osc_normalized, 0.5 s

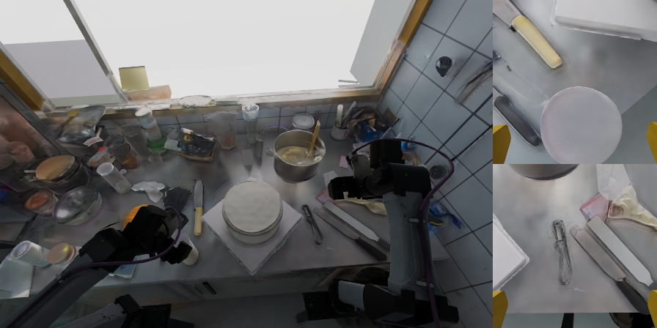R 267 -386 314, 47 1 -88, -1 -100 -1, 93. L 195 183 203, 38 -30 -88, -62 -78 -1, 92. Camera -75 -54 880, 65 -2 -76, -7 -100 -3

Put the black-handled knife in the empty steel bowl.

[0.000, 0.000, 0.000, 0.000, 0.000, 0.000, -1.00, 0.025, 0.383, 0.047, 0.015, 0.024, 0.469, -0.77]
